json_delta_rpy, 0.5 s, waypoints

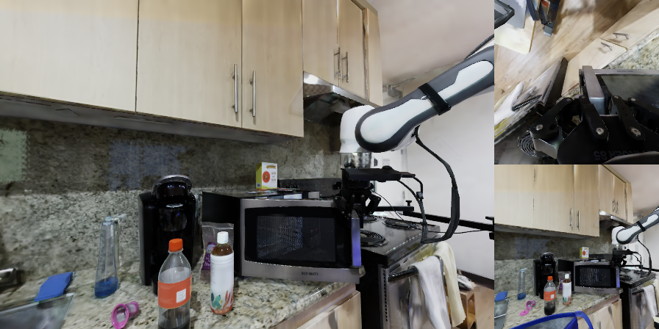R 353 -241 223, 4 -11 -99, 93 36 0, 28. Camera 367 429 373, 47 -88 5, -88 -47 0

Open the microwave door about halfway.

{"arm": {"position": {"x": -3.8, "y": 21.4, "z": 0.0}, "rotation": {"roll": 0.0, "pitch": 0.2, "yaw": -3.1}, "grip": 0.00}}
